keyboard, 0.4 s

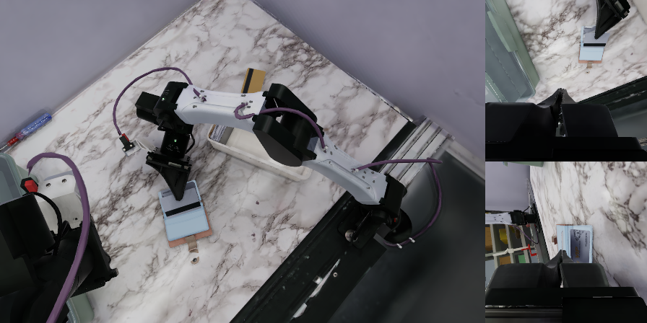R -157 706 152, -31 44 -84, -12 86 49, 1. L -227 508 4, -14 91 39, 95 1 32, 0. Camera 752, 0 95 31, 100 0 0

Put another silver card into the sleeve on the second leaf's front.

R> w1 x1
